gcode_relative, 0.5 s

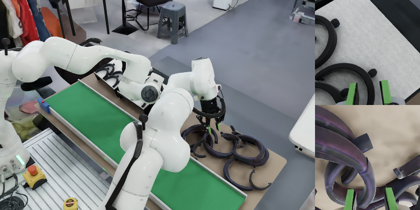R 709 -274 85, -8 -41 -91, 86 -49 15, 31. L 661 105 124, 55 58 -61, 82 -51 25, 25. Camera -104 -720 1051, 52 52 -67, 71 -71 0

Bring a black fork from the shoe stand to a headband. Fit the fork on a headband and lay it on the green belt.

T1 G91 G1 X0.7 Y-5.7 Z-22.1 A0.0 B0.0 C0.0 S31.3
T2 G91 G1 X7.1 Y2.1 Z-15.8 A0.0 B0.0 C0.0 S25.4
